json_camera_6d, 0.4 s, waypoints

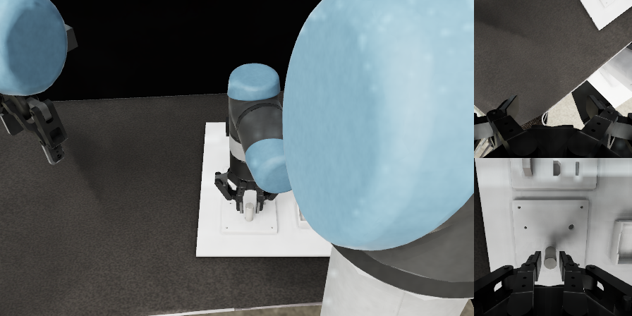R 25 90 829, 0 70 71, 100 0 0, 25. L -278 -22 587, -2 69 72, 80 45 -41, 85. Camera 717, 0 -70 -72
{"right": {"position": [0.025, 0.090, 0.829], "rotation": [0.002, -0.715, 0.700, 1.000, 0.002, -0.001], "gripper": 0.025}, "left": {"position": [-0.278, -0.022, 0.587], "rotation": [0.604, -0.569, 0.558, 0.797, 0.446, -0.408], "gripper": 0.085}}

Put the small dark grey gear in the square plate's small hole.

{"right": {"position": [0.024, 0.075, 0.812], "rotation": [0.002, -0.713, 0.702, 1.000, 0.002, -0.001], "gripper": 0.034}, "left": {"position": [-0.278, -0.022, 0.587], "rotation": [0.604, -0.569, 0.558, 0.797, 0.446, -0.408], "gripper": 0.085}}
